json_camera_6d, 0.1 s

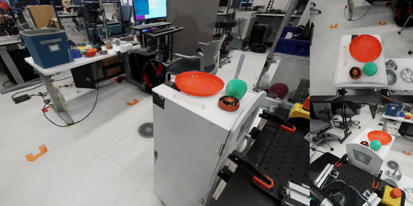R 317 -151 300, -51 26 82, 73 -38 57, 73. Camera 278, -1 -82 -57
{"arm": {"position": [0.317, -0.151, 0.300], "rotation": [-0.460, -0.888, -0.010, 0.725, -0.382, 0.573], "gripper": 0.073}}

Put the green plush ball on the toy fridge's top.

{"arm": {"position": [0.313, -0.145, 0.310], "rotation": [-0.458, -0.889, 0.024, 0.751, -0.372, 0.545], "gripper": 0.073}}
